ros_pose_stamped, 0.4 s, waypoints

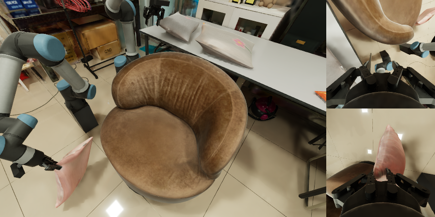R 478 -565 414, 22 28 -93, -97 -5 -25, 30. L 334 331 903, -16 -9 -98, -31 -94 13, 72. Camera 1063 -428 1229, -40 53 -74, 75 66 6
right_pose: {position: {x: 0.4779, y: -0.5655, z: 0.4138}, orientation: {x: -0.726, y: 0.663, z: 0.013, w: 0.182}}
right_gripper: {position: 0.0296}
left_pose: {position: {x: 0.3341, y: 0.3310, z: 0.9026}, orientation: {x: 0.983, y: -0.161, z: -0.070, w: 0.056}}
left_gripper: {position: 0.0720}

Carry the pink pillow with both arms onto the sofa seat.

right_pose: {position: {x: 0.4061, y: -0.5748, z: 0.4176}, orientation: {x: -0.616, y: 0.769, z: -0.027, w: 0.167}}
right_gripper: {position: 0.0000}
left_pose: {position: {x: 0.3966, y: 0.2231, z: 0.8536}, orientation: {x: 0.938, y: -0.321, z: -0.127, w: 0.033}}
